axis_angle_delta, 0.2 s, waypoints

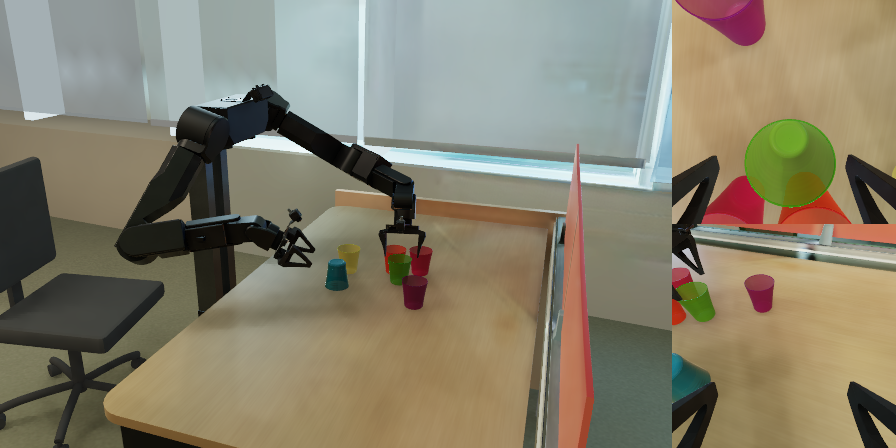R 340 -235 180, 85 25 -47, 29 -96 0, 99. L 538 51 103, 8 -34 -94, -99 -15 -3, 99. Camera 935 -1673 843, -32 88 -34, 94 34 0

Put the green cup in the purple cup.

right position: 0.0 0.0 0.0; rotation: 0.98 0.00 0.18 0.5; gripper: 10.0
left position: -0.4 0.1 -2.8; rotation: 0.39 0.83 0.40 1.4; gripper: 8.7
